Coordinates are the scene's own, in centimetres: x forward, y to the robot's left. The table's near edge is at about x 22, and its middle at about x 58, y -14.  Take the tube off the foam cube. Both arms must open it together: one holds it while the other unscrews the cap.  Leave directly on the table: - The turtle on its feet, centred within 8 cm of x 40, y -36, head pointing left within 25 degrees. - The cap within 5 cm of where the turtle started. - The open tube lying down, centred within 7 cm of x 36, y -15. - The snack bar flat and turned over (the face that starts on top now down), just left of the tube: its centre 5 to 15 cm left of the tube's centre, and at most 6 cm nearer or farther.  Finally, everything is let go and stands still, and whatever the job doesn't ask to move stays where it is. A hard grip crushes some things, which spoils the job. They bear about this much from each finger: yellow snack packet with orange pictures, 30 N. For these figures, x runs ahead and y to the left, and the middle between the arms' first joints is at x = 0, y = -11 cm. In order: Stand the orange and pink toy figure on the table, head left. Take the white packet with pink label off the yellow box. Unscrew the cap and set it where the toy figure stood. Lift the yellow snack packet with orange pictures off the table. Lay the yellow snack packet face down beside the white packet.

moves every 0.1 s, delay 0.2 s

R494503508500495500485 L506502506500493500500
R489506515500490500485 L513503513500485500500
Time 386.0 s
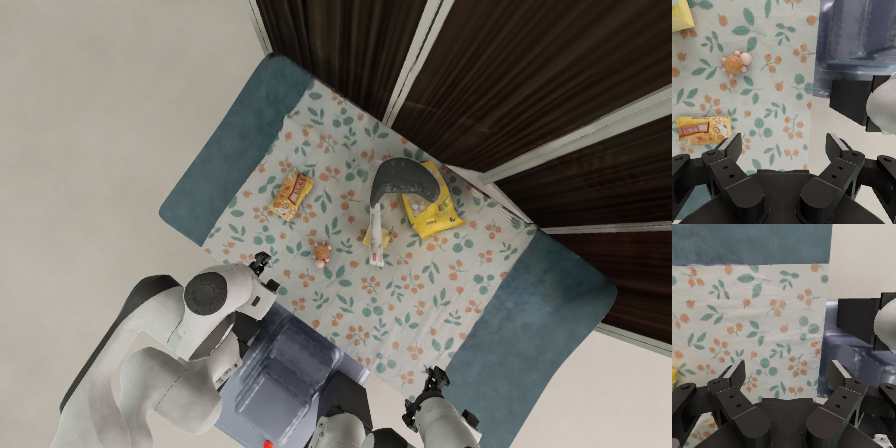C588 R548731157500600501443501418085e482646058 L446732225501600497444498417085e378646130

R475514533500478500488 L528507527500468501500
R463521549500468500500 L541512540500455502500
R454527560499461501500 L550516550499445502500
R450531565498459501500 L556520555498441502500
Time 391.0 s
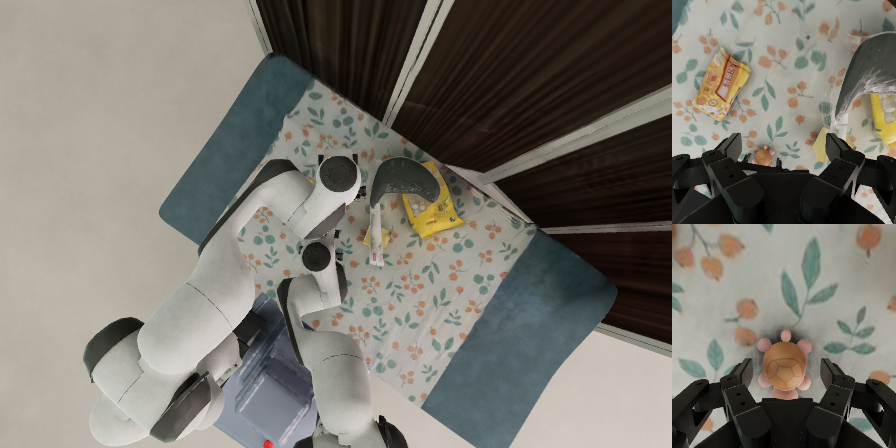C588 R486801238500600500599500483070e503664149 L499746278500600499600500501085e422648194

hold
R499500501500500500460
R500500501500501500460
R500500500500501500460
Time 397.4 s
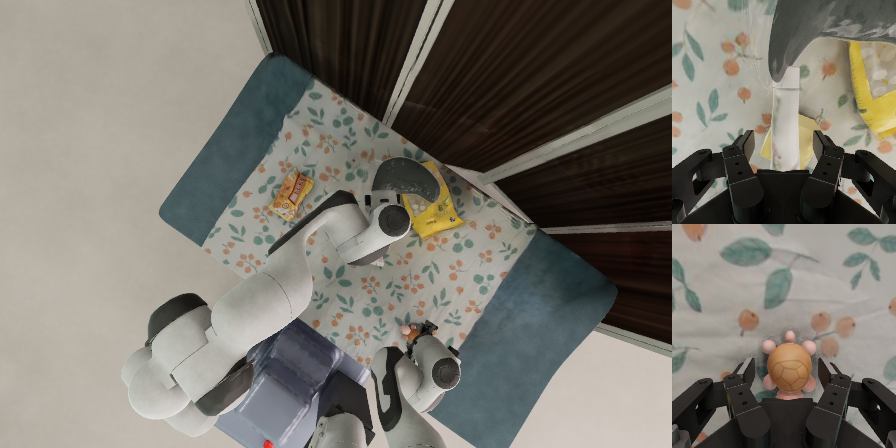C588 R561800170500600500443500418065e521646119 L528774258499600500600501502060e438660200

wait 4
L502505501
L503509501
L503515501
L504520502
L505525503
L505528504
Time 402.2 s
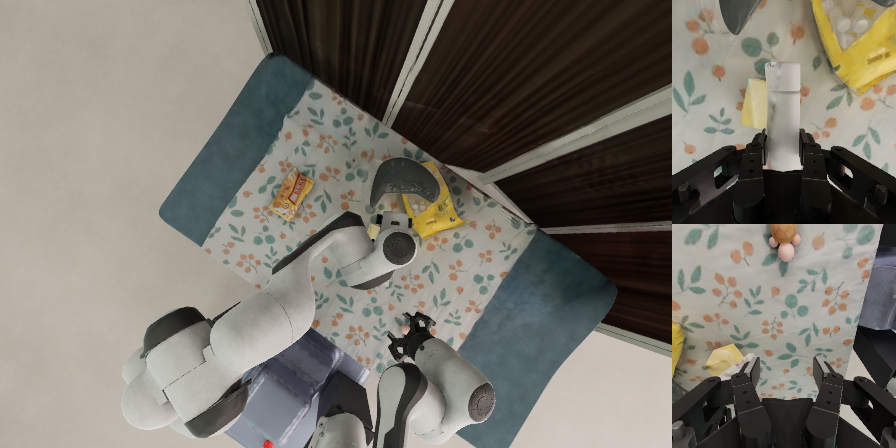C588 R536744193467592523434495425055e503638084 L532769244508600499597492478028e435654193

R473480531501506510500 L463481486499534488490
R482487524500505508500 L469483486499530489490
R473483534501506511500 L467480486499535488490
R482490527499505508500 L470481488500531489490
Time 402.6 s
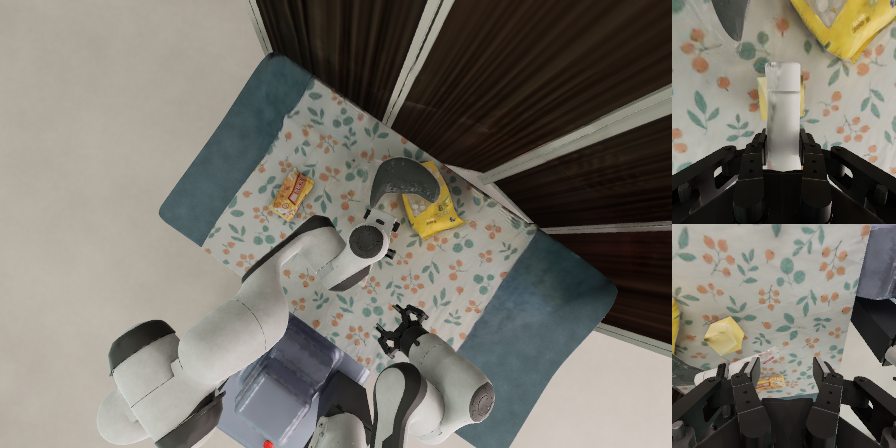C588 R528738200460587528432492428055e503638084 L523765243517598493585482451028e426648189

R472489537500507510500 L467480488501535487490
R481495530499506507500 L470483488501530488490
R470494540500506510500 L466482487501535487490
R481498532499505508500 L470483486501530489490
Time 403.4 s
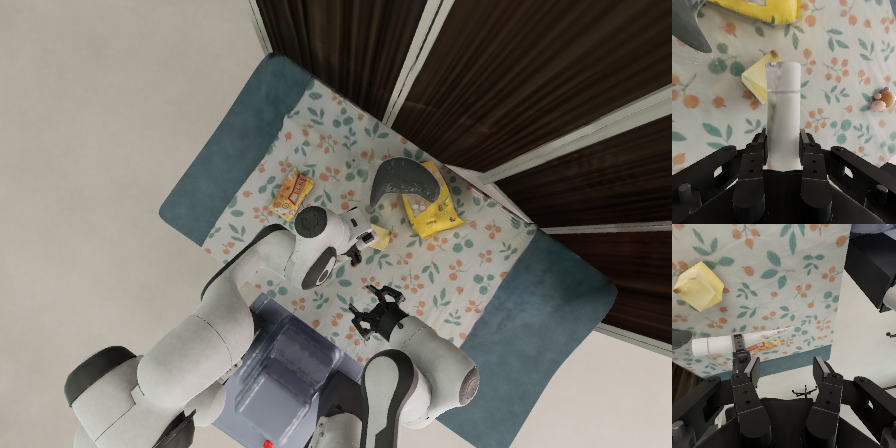C588 R510728214445576536429481432055e504638088 L509758243533593481535470412028e417642181

R485501534499506506500 L467484485508530480490
R495505526498505503500 L471485487507526482490
R494505527499506503500 L467484487508531478490
R498506522498505501500 L473486488507526481490
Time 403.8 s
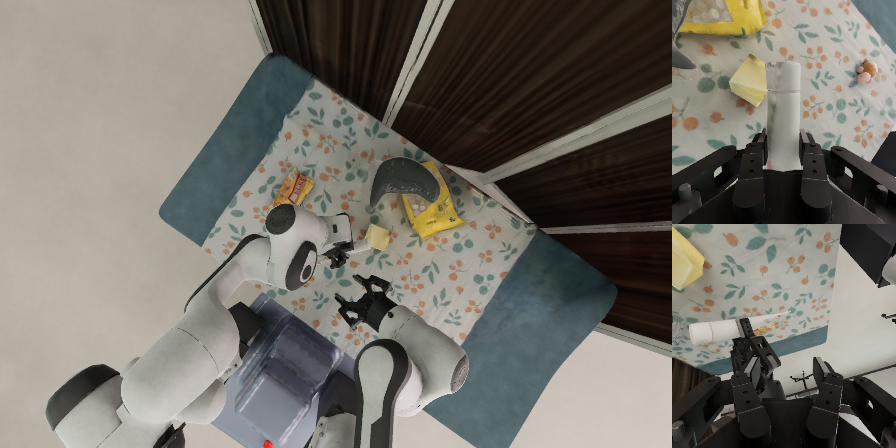C588 R502726221440571538430477433055e504638091 L502756241543587477505473404028e413640176

R501507519498505500500 L467484487510533476490
R504509516498504499500 L464482487511537472490
R506509514498504499500 L470483487509531475490
R507510513498504498500 L475484490508526478490
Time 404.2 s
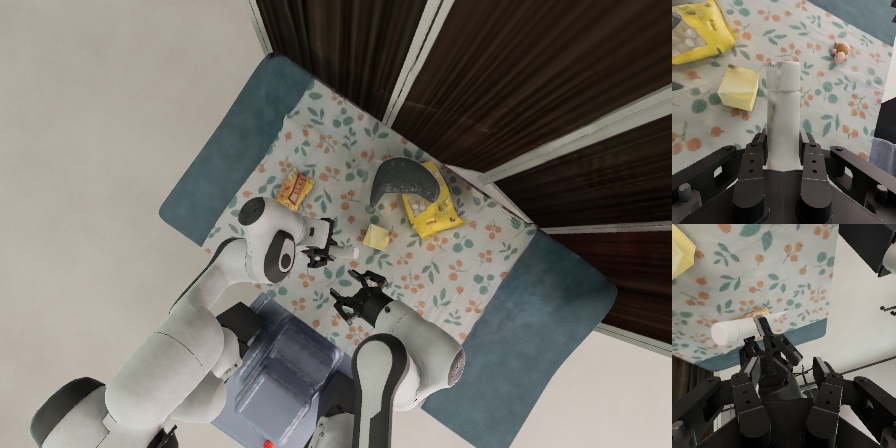C588 R500725223439569539430475433055e504638093 L493754240551580469470482406028e410639173

R507510513498504498500 L482485489507522480490
R505509512498503498500 L491486489505516485490
R503507508 L496488490503510489490
R502503504 L500489491501505492490
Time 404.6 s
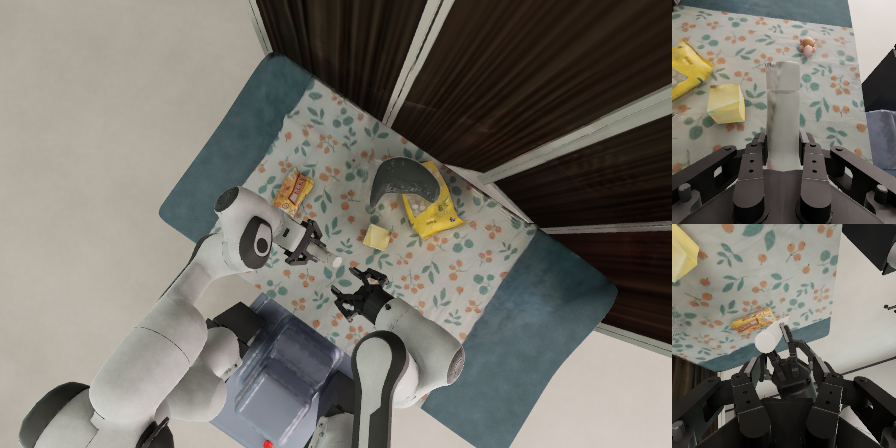C588 R501726225440570540428475435055e504638095 L485752239555574461447495415028e408639173

R502501501 L502489492501503493490
R502499499 L502490493500502494490
R502498497 L502490493500502494490
R502499497 L500491494500501495490
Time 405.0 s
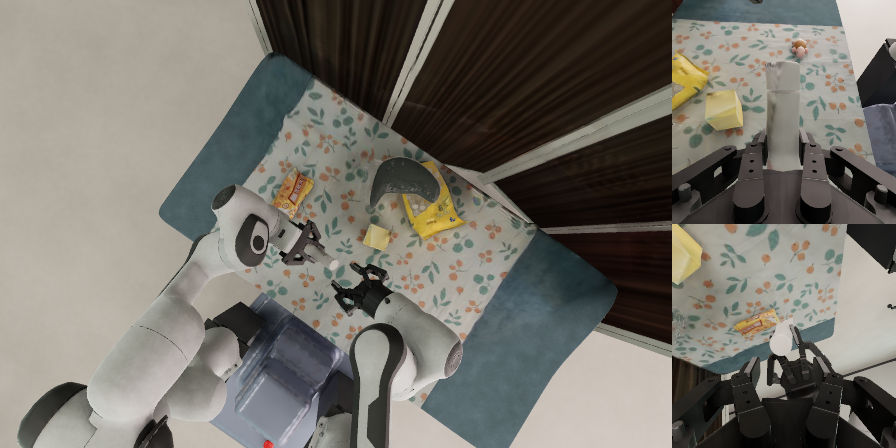C588 R501728227441570540427475436055e505638097 L485752238556573460444497417028e408639173

R501499497 L499494496
R501499497 L498497497
R500499497 L498499498
R500499497
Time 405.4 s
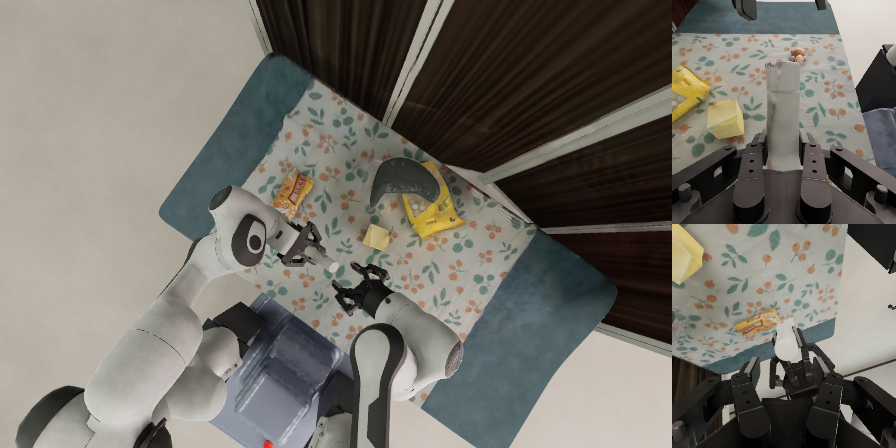C588 R502728227441571539427475436055e505638097 L485749237559570460443500418028e407639172

R499499497
R499499497
R499499497
R499499497
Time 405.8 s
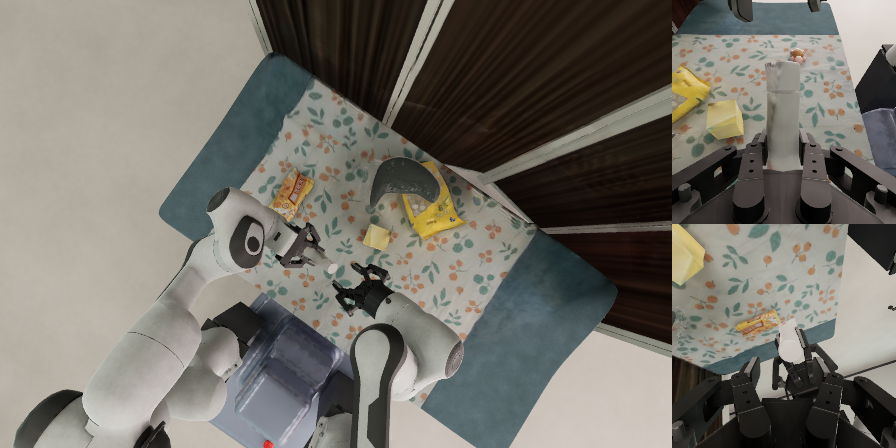C588 R502727227442571539427475436055e505638097 L485749237559570460443500418028e407639171

R499500497
R499501497
R499501498
R499501498
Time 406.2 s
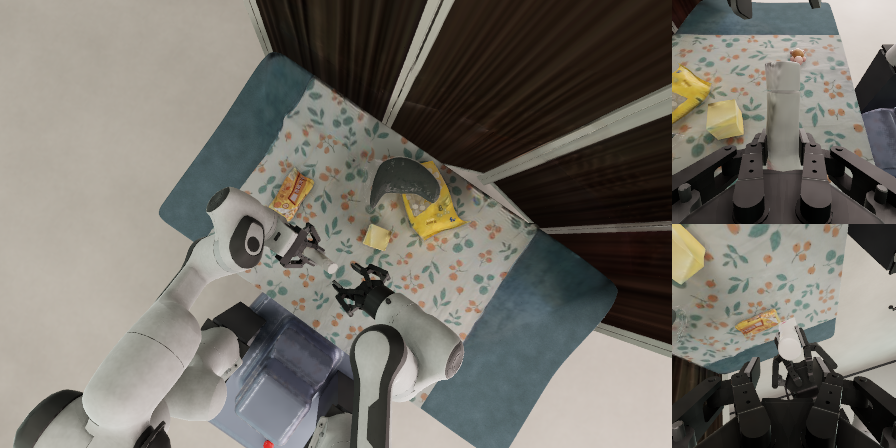C588 R502727227442571540427475436055e505638097 L485749237559570460443500418028e407639171

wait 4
R498503501
R495506503
R490512506
R485518509
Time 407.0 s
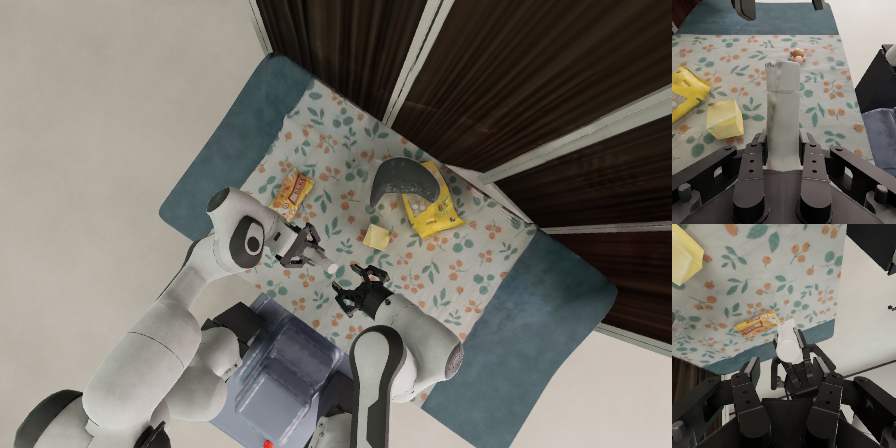C588 R501728226441571539427475436055e505638097 L485749237559570460443500418028e407639171

R485521512
R486522515
R488521517
R490519517
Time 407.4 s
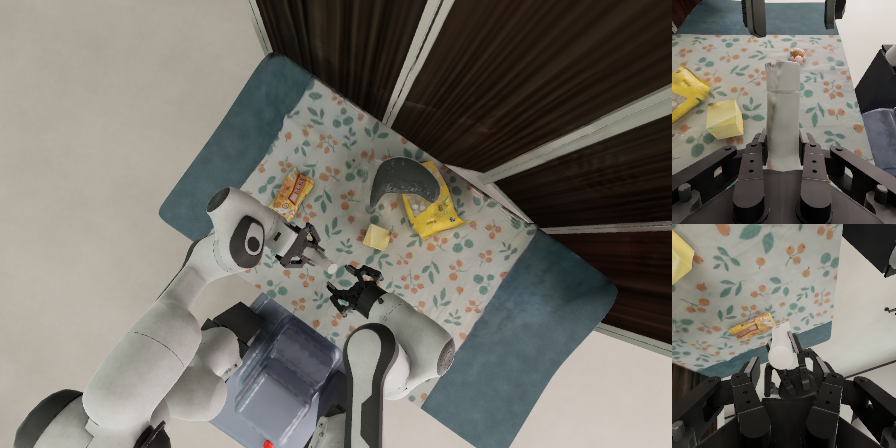C588 R497731226441571537428474436055e505638098 L485750237559570460443500418028e407639171

R493516516503501500500
R495513515503501500500
R497509514503501500500
R499507513503501500500
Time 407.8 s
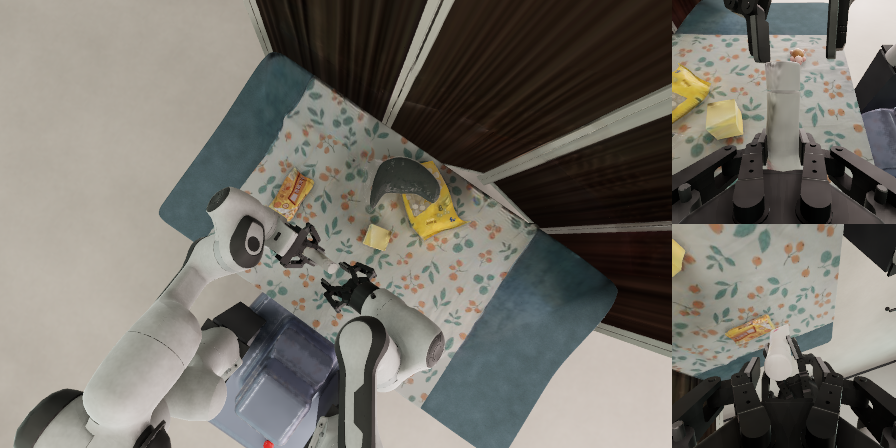C588 R494735227441571537428473437055e504638101 L485750237559570460443500418028e407639171

R499505513503501500500
R500504512503501500500
R500504512503500499460
R500505512503500499460
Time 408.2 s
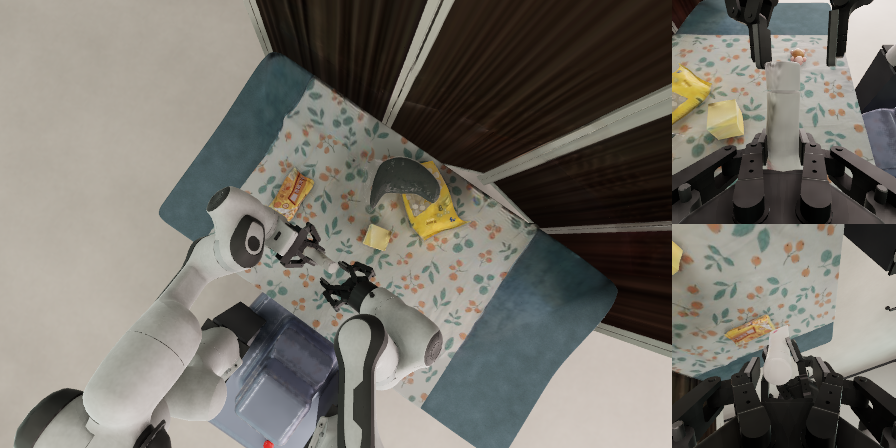C588 R494736227441571537427473437055e504639102 L485750237559570460443500418028e407639171

R500504511503500500460
R498503508502500501460
R496502504500499501466
R496501502500499500469 L503499497
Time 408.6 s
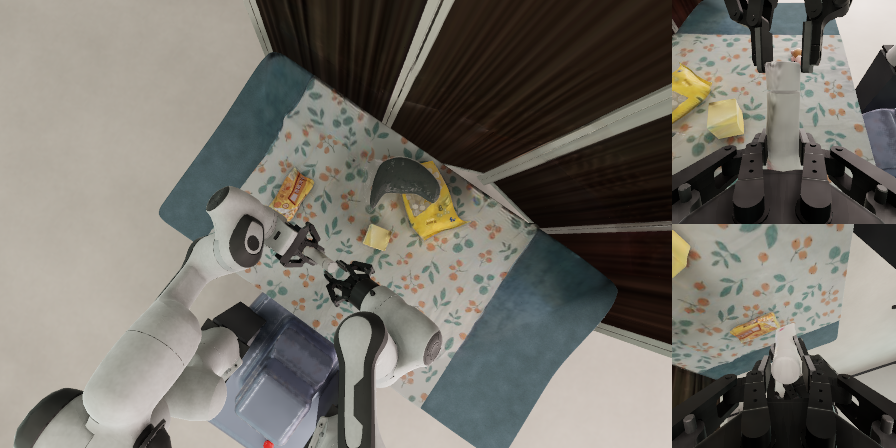C588 R495736230442571540426475437031e504639103 L485750238559570460444500417028e407639172

R497501501500499500469 L503498496
R497500500500499500469 L504498496
R497500500 L504498496
R497500500 L504498496
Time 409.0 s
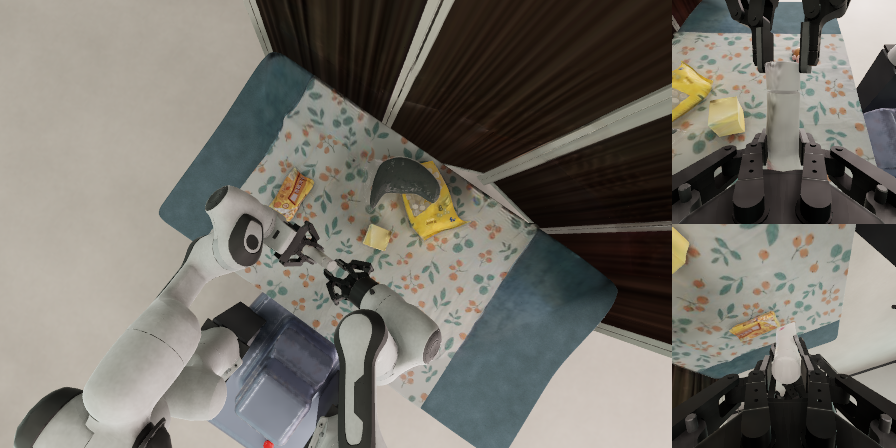C588 R495737231442571540427475437031e504639104 L484750238559570460444500417028e407639172

R497500500 L503498496
R497500500 L503498496
R497500500 L503498496
R497500500 L503498496
R497501500 L503498496
R497501500 L503498496
R497501500 L503498496
R497501500 L503498496
R497501500 L503498496
R497501500 L503498496
R497501500 L503498496
R497501500 L503498496
R497501500 L503498496
R497501500 L503498496
R497501500 L503498496
R497501500503495498490 L503498496
R497501500507490495490 L503498496
R497501500516479489490 L503498496
R497500499524470484490 L502498496
R497500499529464481490 L502498496
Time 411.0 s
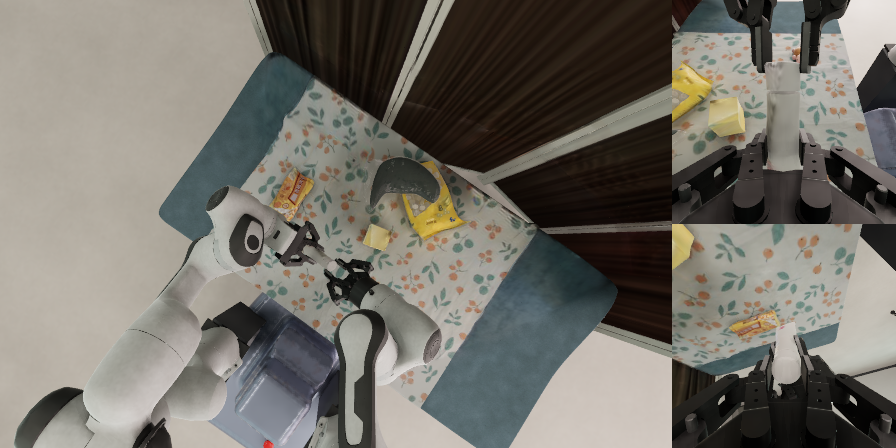C588 R495737231442571540431484429031e504639104 L485750238559570460444500417028e407639172

R497500499531461479490 L502498496
R497500499532460478490 L502498496
R497500499533459478490 L502497497
R497500499533459478490 L501497497
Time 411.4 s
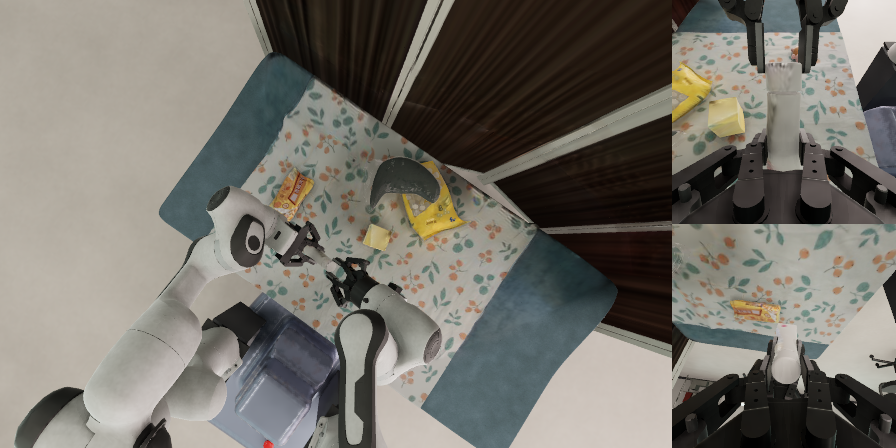C588 R495737231442571540463521409031e504639104 L485750238558571460443501418028e407639172

R497499499533459478490 L501497497
R497499499533459478490 L501497497
R497499499533458478490 L501497497
R497499499534458477490 L501497496
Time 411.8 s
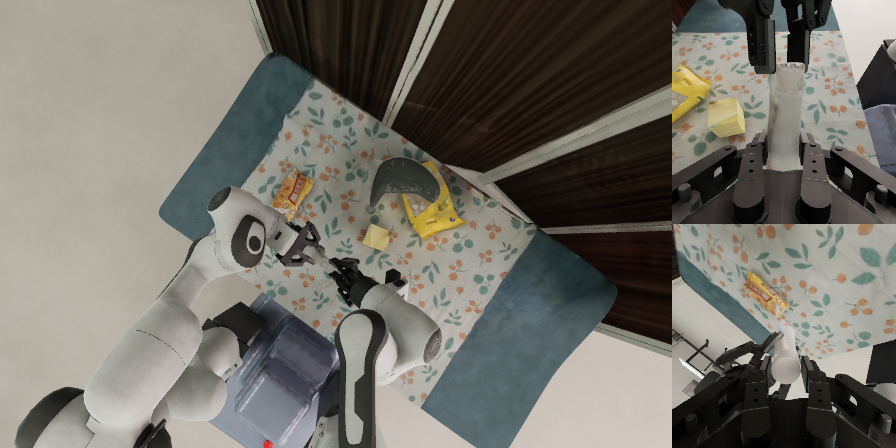C588 R495737231442571540510555417031e504639104 L485750238558571460443501418028e407639172

R497499498534458477490 L502497495
R497499496529463480490 L502496494497499500490
R498499495525467483490 L502496493497499499490
R500496493516478489490 L502495493497499499490
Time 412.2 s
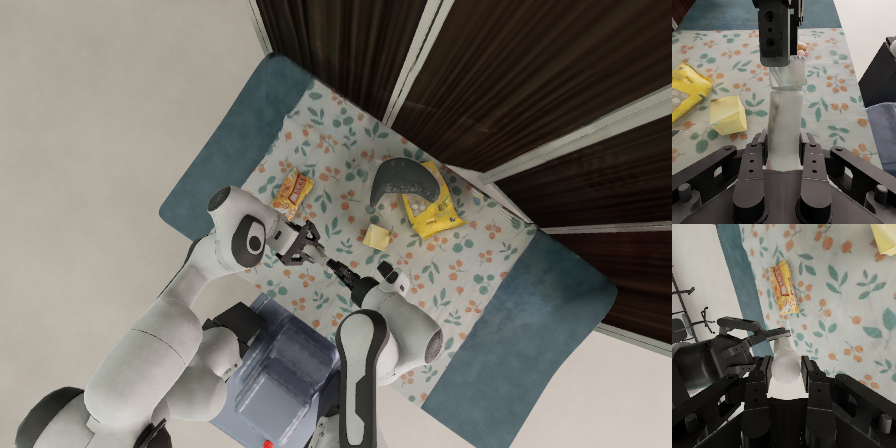C588 R496736231442570541553571453031e505639104 L485751239558572462443502418028e408639172

R503492491508487494490 L502495493497499499490
R508486488503494498490 L502495493497499499490
R512480485501496499490 L501495494497499499490
R513479485 L500496495497499499490
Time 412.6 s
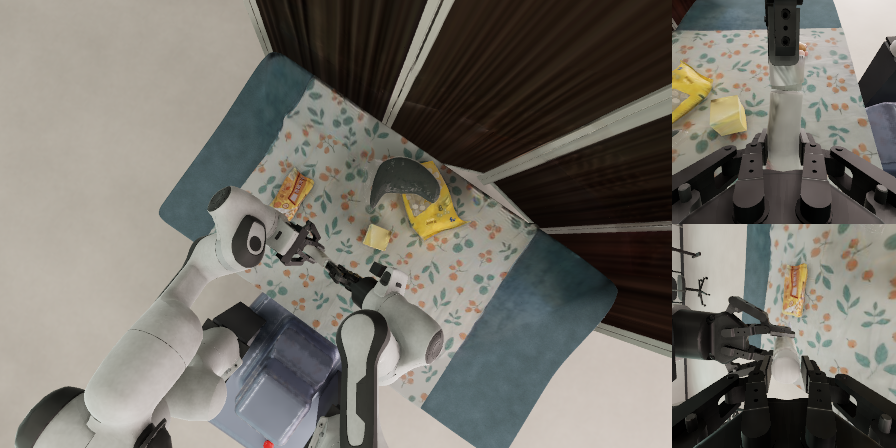C588 R496736231442571540566570473031e505639103 L485751238558572461443502418028e408639172

R513479486 L498498497
R510482488 L496501500
R509485490 L494504502
R508488490 L494505502
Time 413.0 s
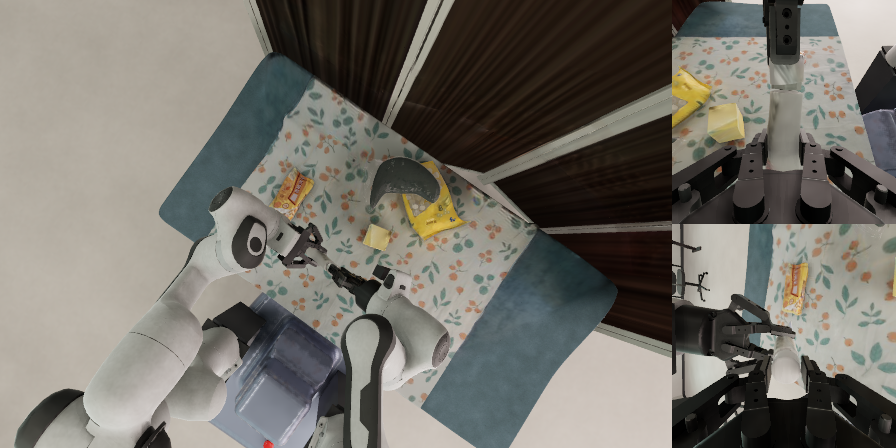C588 R498733229441571539567570475031e505639101 L487748236559570459443500418028e407639171

R507488491 L494506502
R507488491 L494506502
R507488491 L494505502
R507489492 L496504503
R506492494 L497503503
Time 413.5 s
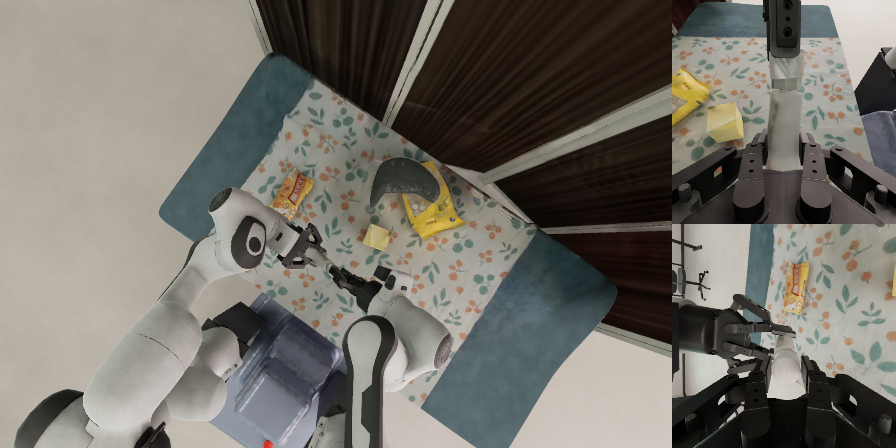C588 R498732228441570539567570475031e505638100 L486749236559570459444499417028e407639171

R503497495 L498503502
R500502496 L499502503
R498506495 L500500505
R497507496 L501499506
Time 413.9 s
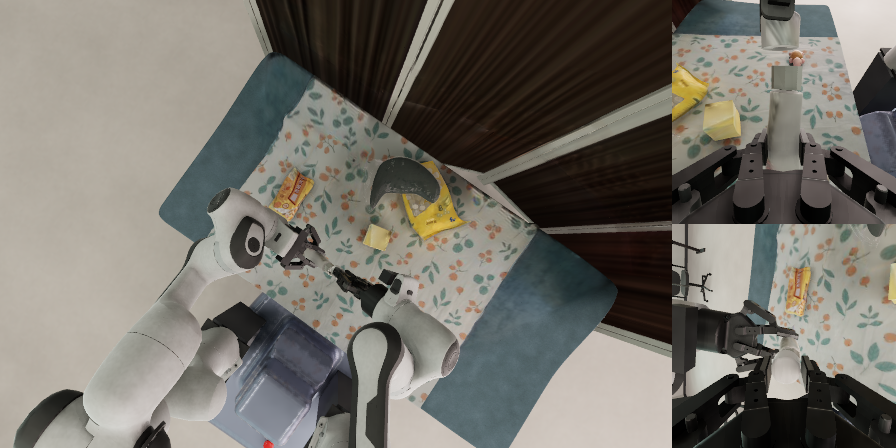C588 R500728227441570541567570475031e505638098 L485750236559570459444498417028e407639171

R498505498 L501499506
R498503500 L501499505
R498501501 L501499504
R499500502 L500500503
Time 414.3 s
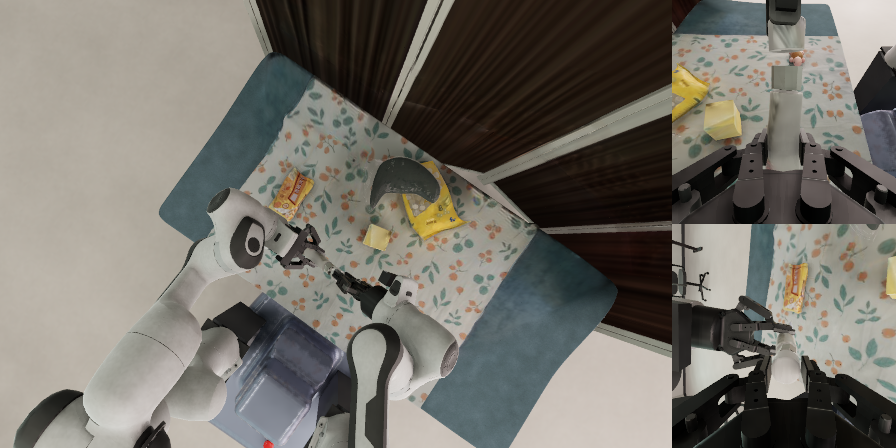C588 R500730226441571539567570474031e505638097 L485750236559570460444500417028e407639171

R499500502
R499500502
hold
hold
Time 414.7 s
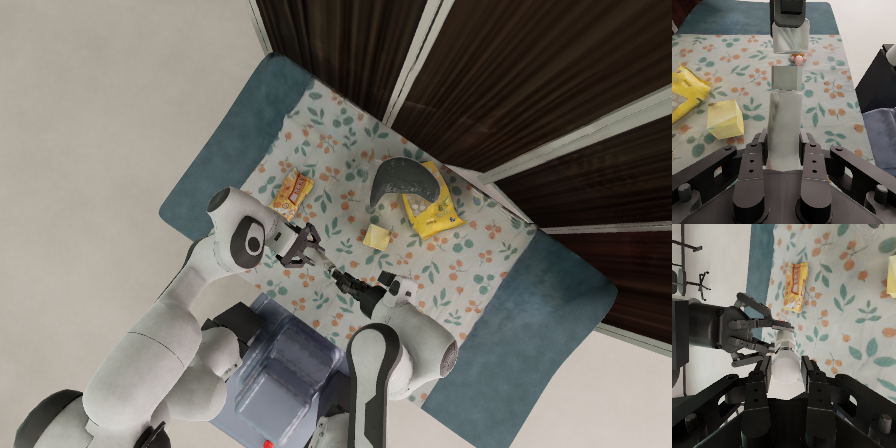C588 R500730226441571539567570475031e505638097 L485750237559570460443500418028e407639171

R501500502
R501500502
R501500502
R501500502
R501500502
R501500502
R501500502
L494501503500494504490
L487502505499488507490
L473504510497474515490
L459506512495463522490
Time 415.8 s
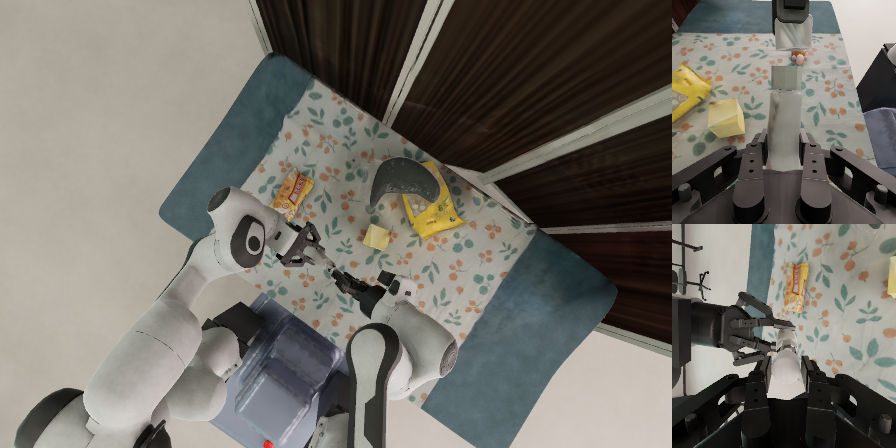C588 R500729226441570539567570475031e505638098 L485750239559572462446499416028e407639171

R498509502498500497490 L449505512495455526490
R495516504496500494490 L444503511495451528490
R489534509492500486490 L443502509495449529490
R484548514489500480490 L443503509495448530490
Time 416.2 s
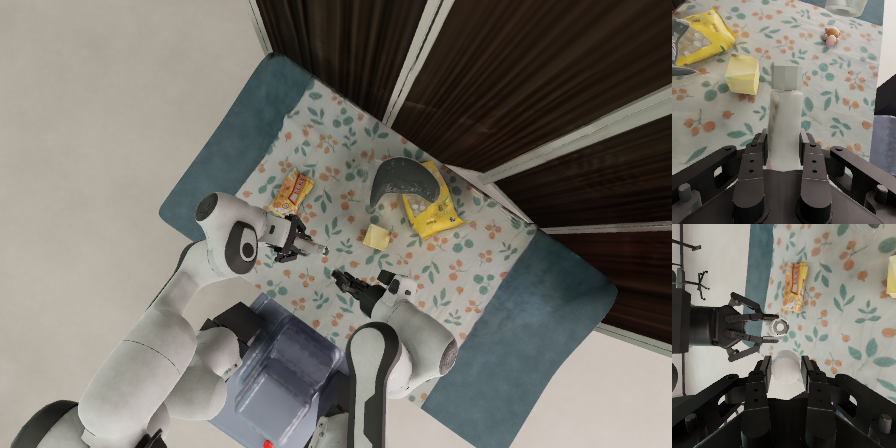C588 R499731226442572537568568474031e505638100 L473754246552583479483486402028e406638165

R478559518486499476490 L443504509496447530490
R476564520485499475490 L444506511496447529490
R478565522485499475490 L444506512496447529490
R480565524486499475490 L444507513496447528490
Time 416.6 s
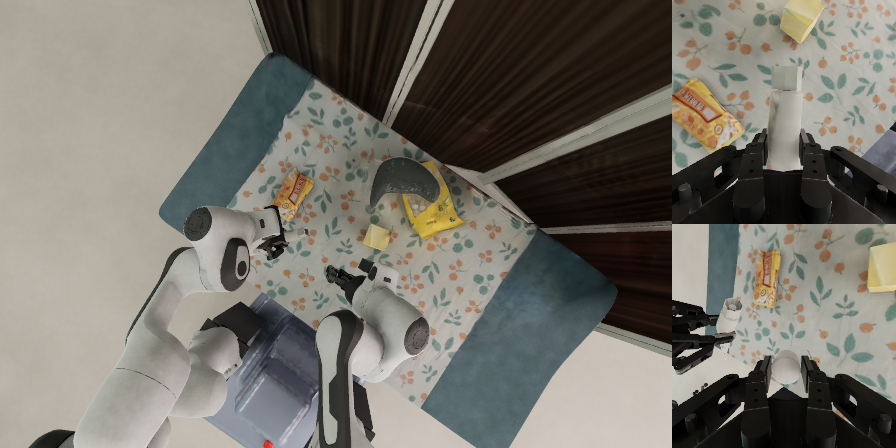C588 R494746228460588525582547466031e503640108 L457755252530595495537484408028e407638157

R481565525486500476490 L454506510498456523490
R481564525486500476490 L466504508499465518490
R484564523489500480490 L481501504499478511490
R487564520490500483490 L492499500499486506490
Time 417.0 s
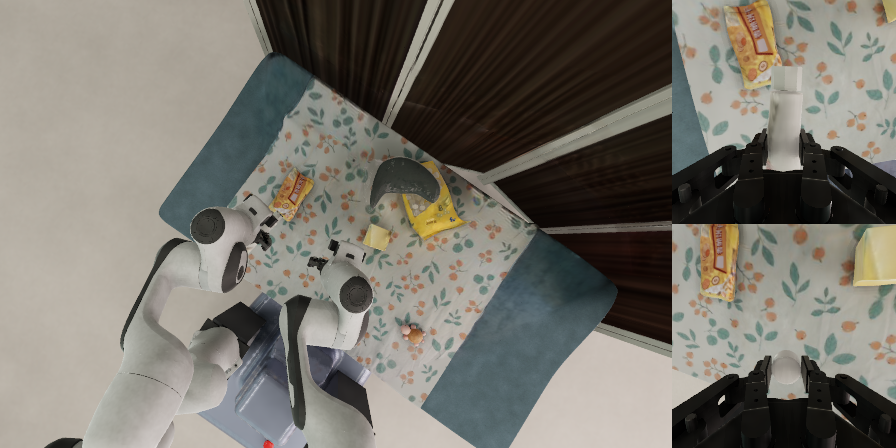C588 R488765233485599508591517462031e501646124 L442758256506600500575496434028e410638155

R494561514493500490490 L498499498499492503490
R500557510496500494490 L499499496498495502490
R504545508498500497490 L499500496498496502490
R505533507 L499500496498496502490
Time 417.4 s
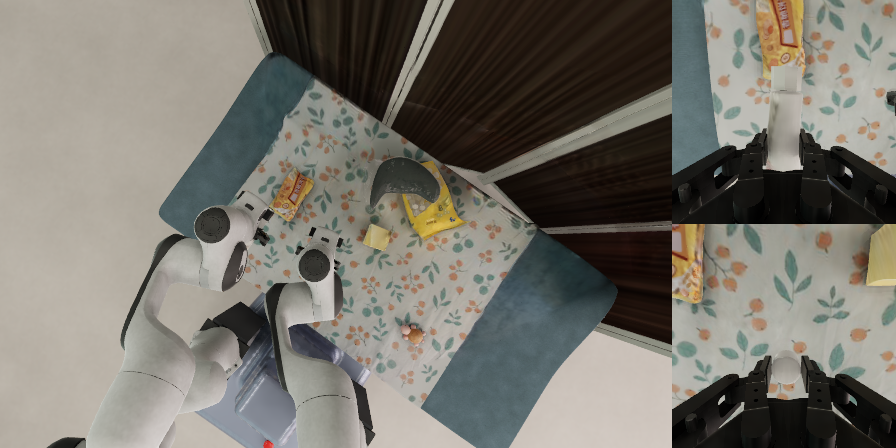C588 R483785236499600500593501462031e497655139 L440758257502600501580499441028e411639156

R503524507 L500500497499497501490
R501519506 L500499498
R500514505
R500511504
